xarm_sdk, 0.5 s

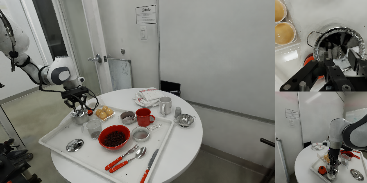R 583 264 96, 0 1 -100, -85 53 1, 30. Camera 149 -517 598, 72 52 -46, 54 -84 -9
arm.set_servo_cartesian([583.5, 264.2, 96.4, 179.6, 0.3, -121.9])
arm.set_gripper_position(302)

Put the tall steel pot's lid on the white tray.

arm.set_servo_cartesian([582.9, 264.1, 96.2, 179.6, 0.3, -122.0])
arm.set_gripper_position(0)
